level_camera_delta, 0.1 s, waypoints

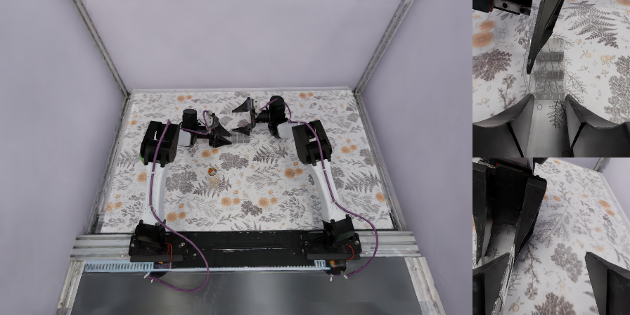R -14 896 713, -100 1 -2, -2 -28 96, 86. L -38 949 656, 99 11 2, 2 0 -100, 39. Camera 966, -1 86 51, 100 1 0

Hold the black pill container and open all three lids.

R505490509503502501501 L500500500501500500481
